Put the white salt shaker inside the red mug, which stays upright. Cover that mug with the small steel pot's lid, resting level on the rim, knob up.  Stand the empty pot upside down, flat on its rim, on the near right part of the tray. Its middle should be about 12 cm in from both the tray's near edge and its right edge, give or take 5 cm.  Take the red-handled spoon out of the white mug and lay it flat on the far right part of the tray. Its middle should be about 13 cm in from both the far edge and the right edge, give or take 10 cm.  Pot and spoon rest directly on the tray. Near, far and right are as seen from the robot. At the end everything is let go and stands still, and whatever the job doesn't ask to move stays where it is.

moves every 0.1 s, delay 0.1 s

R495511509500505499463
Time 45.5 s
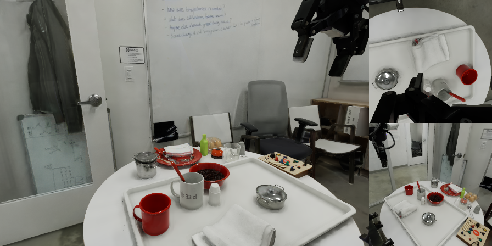C515 R552499336473596495408473472084e636407245

R490522518499510498463
R490522518499510498466
R486529522498512497476
R483531526498514497486
R481533531498516496500
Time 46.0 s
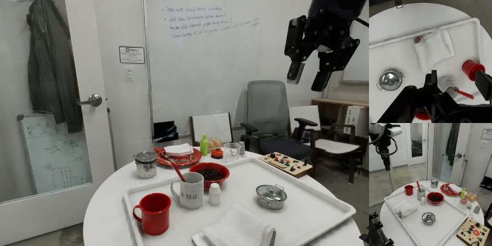C515 R550507341475597498405475482046e631403252

R484524526498513497500
R482525528497513497500
R481526530497515498500
R478530534497517497500
R482523527498513498500
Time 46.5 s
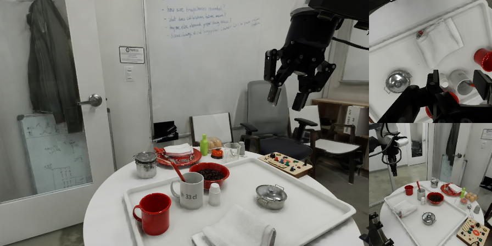C515 R546518350479598500402479499046e620399265

R481526528498513498500
R481528530498514497500
R480531534498516497500
R484524528498512497500
R483527530498512497500
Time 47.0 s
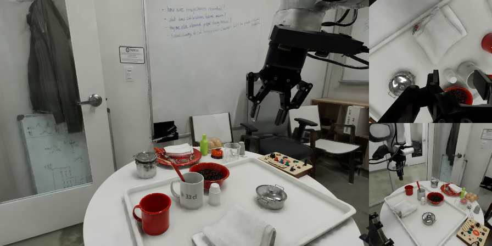C515 R541528358482598501403482516046e610398280

R482529532499514496500
R480532536499516496500
R483525528499512497500
R482528529498512497500
R482529531499514497500
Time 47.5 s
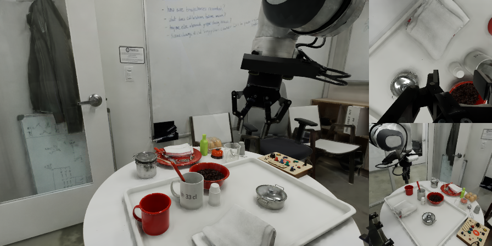C515 R536538367486599502406486531046e601401295

R480532535499516497500
R485526529499512498500
R485528531499512498500
R484530533499514497500
R481533536499516496500
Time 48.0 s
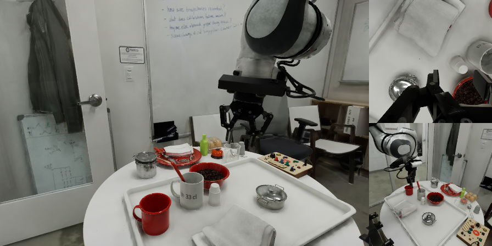C515 R532548375489599502412490546046e595407308

R483526529500512497500
R483530529500512497500
R483532530500513496500
R482536533500515496500
R485528527500512497500
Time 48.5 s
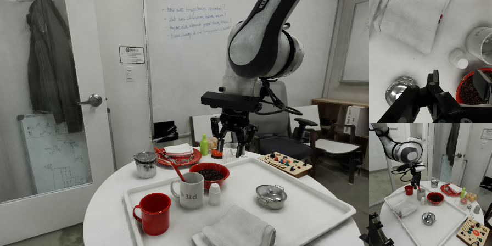C515 R527559384493600502420493560046e587415318

R486530527500512496500
R487530526500512496500
R488529525500512496500
R489527522499511496500
R491521518499509496500
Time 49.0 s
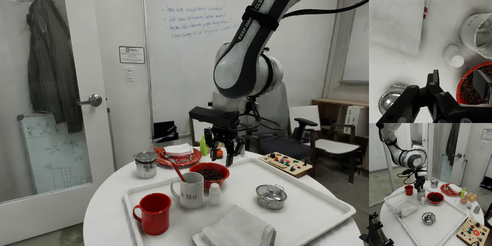C515 R524569390496600502430496571046e580424325

R493517515499508496500
R495514512499507497500
R496512510499506497500
R497511508499505497500
R497510507499505497500
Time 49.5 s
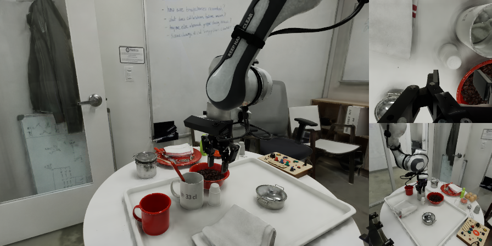C515 R522576393498600501435498576046e576430328

R497509507500505498500
R497509507500505498500
R497507506500505498500
R497504506500504498500
R497502505
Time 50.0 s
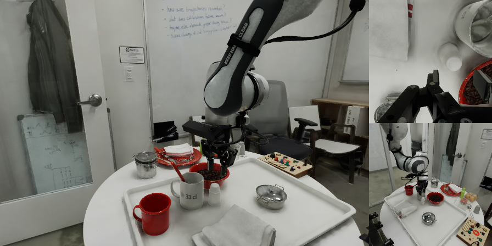C515 R522579394499600501438499579046e574433329

R497500504
R498499504
R499499504
R499499503
hold
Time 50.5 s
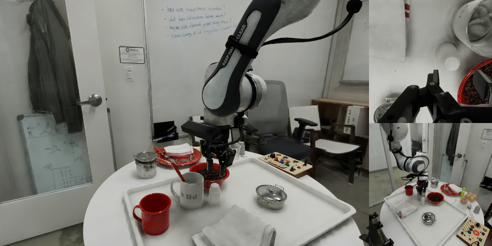C515 R521579395500600501439499580046e573434329

hold
hold
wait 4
R499512499
R499521499
R499523499
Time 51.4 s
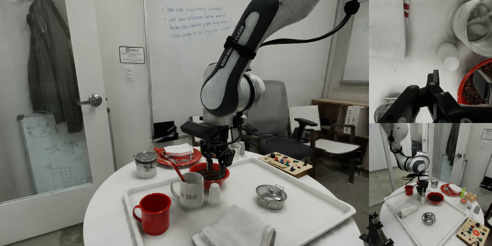C515 R522580395501600500440501580046e572435330

R497524501
R496523503
R496516504
R496515504
R496513504
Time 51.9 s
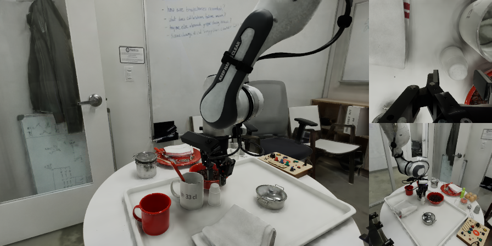C515 R522588394502600499440502580046e570440332

R496512504
R496509504
R497509504
R497509503
R497510503
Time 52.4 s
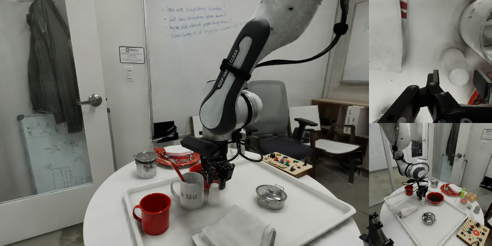C515 R522591395502600499440502580046e569443333

R497510503
R497507503
R497504503
R497502503
R497501503
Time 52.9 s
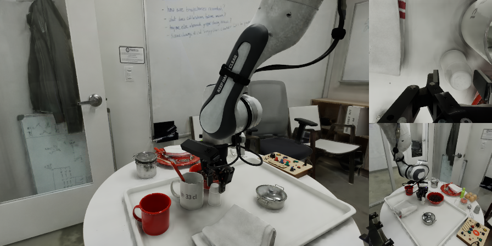C515 R522594395502600499440502580046e569444334

R497501503
R498501502
hold
hold
hold
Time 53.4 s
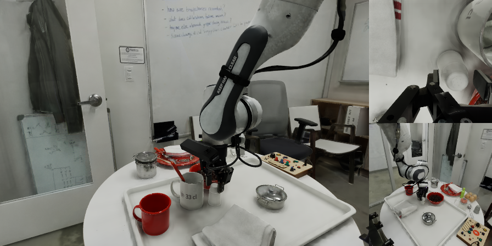C515 R521594395501600501440500580046e568445334

hold
hold
R501499500499499500460
R501499500499499500460
R501499500499499500460
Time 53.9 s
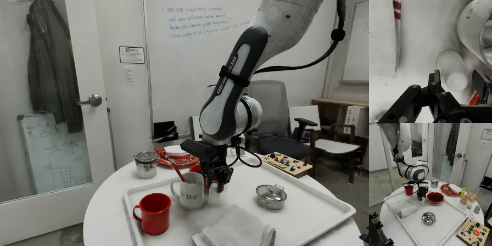C515 R521594395501600501440500580034e568445334

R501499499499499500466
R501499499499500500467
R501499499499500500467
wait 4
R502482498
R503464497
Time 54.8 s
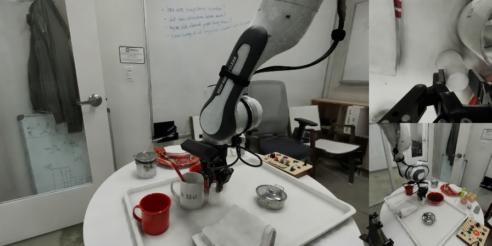C515 R521594396501600500440500580033e569443333

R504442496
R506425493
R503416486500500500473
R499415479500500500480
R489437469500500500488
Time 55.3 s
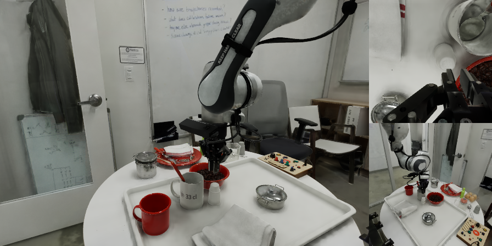C515 R520572397500600500439500580005e573433329

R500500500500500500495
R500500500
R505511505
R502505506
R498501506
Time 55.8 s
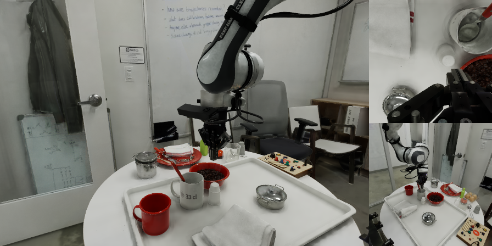C515 R519566394501600499439501579000e575427324

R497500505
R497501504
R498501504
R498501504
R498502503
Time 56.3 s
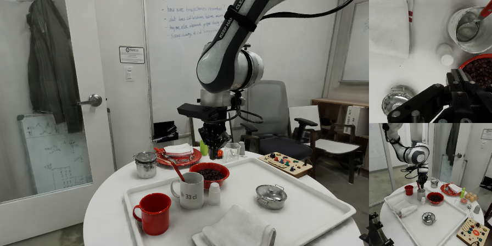C515 R519565395500600499439501579000e575427324

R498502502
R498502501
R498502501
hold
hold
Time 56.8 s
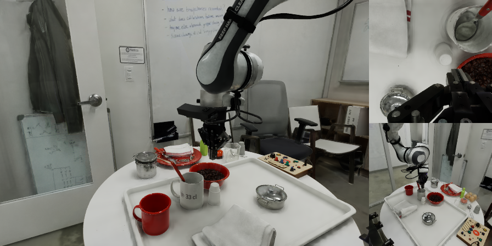C515 R519566396500600500439500579000e575427325

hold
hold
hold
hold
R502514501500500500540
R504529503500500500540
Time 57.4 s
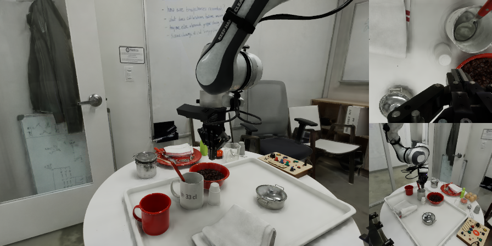C515 R518566396500600500439500579003e574428325

R503528503500500500540
R504537504501500500533
R503540505501499500524
R503541506501499501515
R502532505500499501506
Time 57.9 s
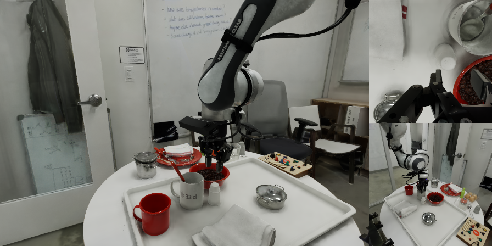C515 R520579396500600501440499580046e571434328

R500529505
R499524505
R499518504
R499517504
R499515503
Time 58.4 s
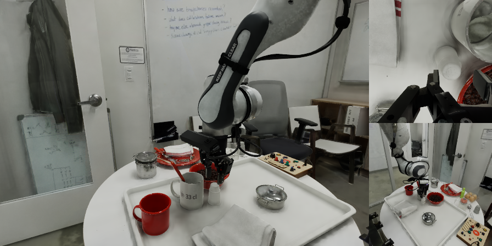C515 R521588397500600502440499580046e569441331

R499513503
R499509502
R500509502
R500509502
R500510501
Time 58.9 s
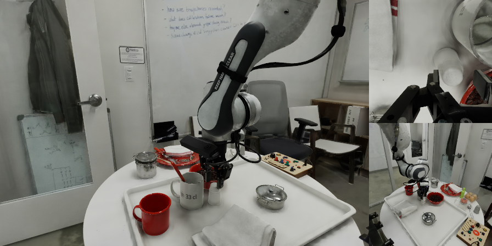C515 R521592397500600502440499580046e568444333

R500510501
R500508501
R499505501
R499502501
hold
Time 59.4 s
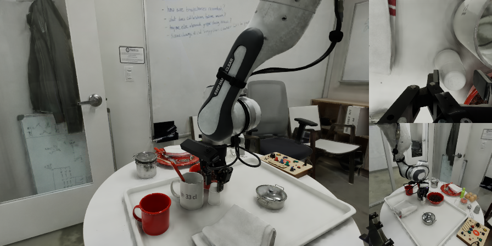C515 R521595397501600502440499580046e567446333

hold
hold
hold
hold
R498500499
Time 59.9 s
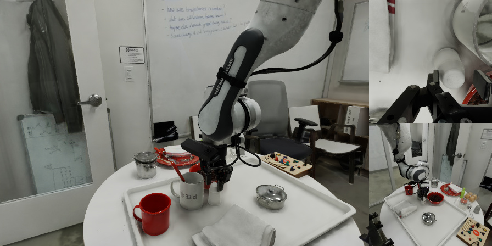C515 R521594398500600502439499579046e567446334

R498500498
R498500499
hold
hold
hold
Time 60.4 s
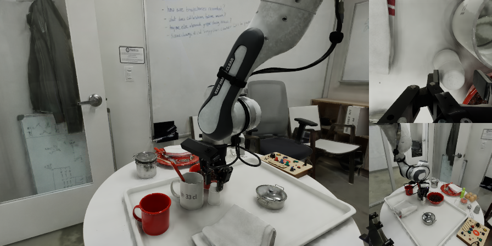C515 R520594398499600501439499579046e568446334

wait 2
R501500500500500499460
R501500500500500499460
R501500500500500499460
R501500500500500499466
R501500499500500499466
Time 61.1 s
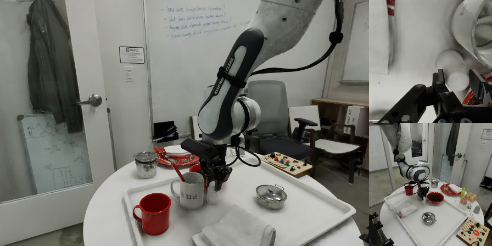C515 R520594398499600501439499579034e568446334

R501500499500500499466
hold
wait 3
R503483498
R505465496
R506443495
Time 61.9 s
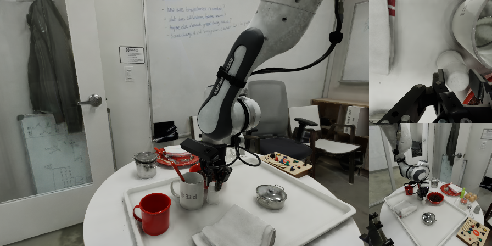C515 R520594398500600501439499579034e569443333

R508424493
R505413485
R507432483
R504434477
R495455470
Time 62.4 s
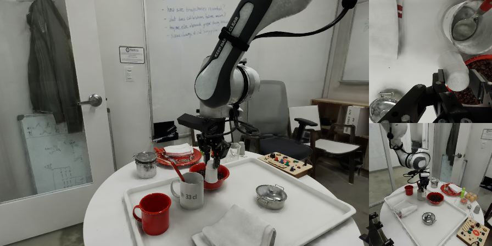C515 R518570398499600501438499578034e572432326

R486470464
R478481460
R483489467
R482494469
R480495471
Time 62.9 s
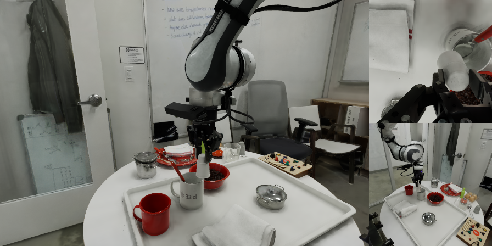C515 R508564386500600500437499578034e571426319

R476496471
R480496476
R476497477
R472498479
R466500479
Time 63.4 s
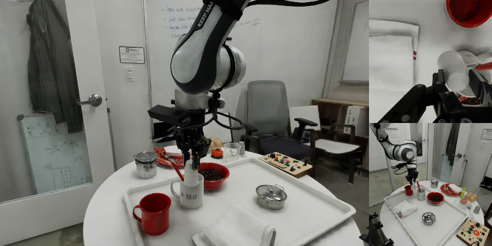C515 R498563376500600500438500578034e567426315

R470501485
R466503487
R465505491
R465505493
R467505494
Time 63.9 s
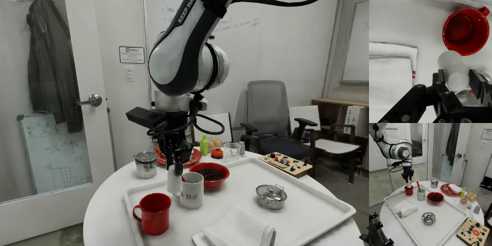C515 R486564369500600500438500578034e562429312

R475504497
R480506502
R484508506
R486508508
R488508507
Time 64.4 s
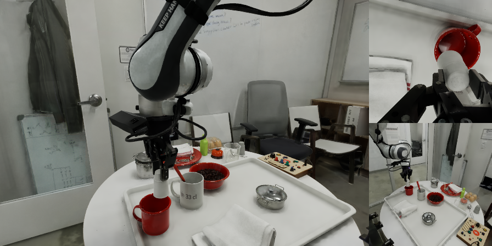C515 R478566368500600500438500578034e558434312

R488508506
R489507505
R489506505
R489505505
R491503504
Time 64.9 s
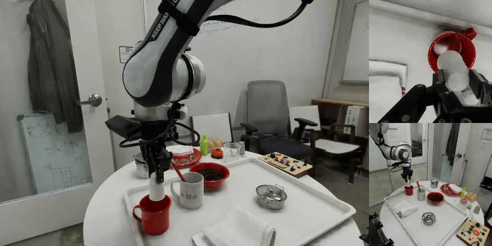C515 R475569369500600500438500578034e556437313

R494502503
R496501503
R497500502
R498499502
R498499502
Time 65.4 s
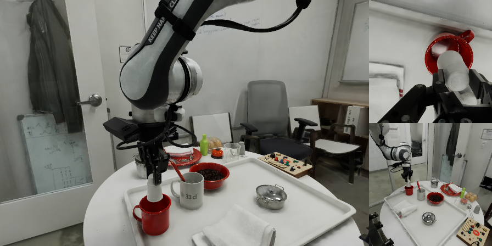C515 R474570369500600501438500579034e555439313

R499499502
hold
hold
hold
hold
